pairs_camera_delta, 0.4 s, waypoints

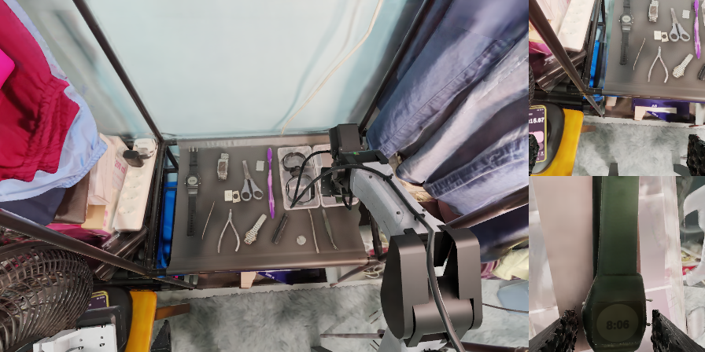R 193 28 796, 13 17 98, 99 2 -13, 48. L -177 209 404, -8 -32 94, 99 -10 5, 94. Camera 754, 0 -41 -91

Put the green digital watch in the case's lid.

R: position x=-22 y=-34 z=-68 rotation rx=+5.8 ry=-1.4 rz=+0.3 grip=-2 | L: position x=+0 y=+0 z=+0 rotation rx=+0.0 ry=-0.1 rz=+0.0
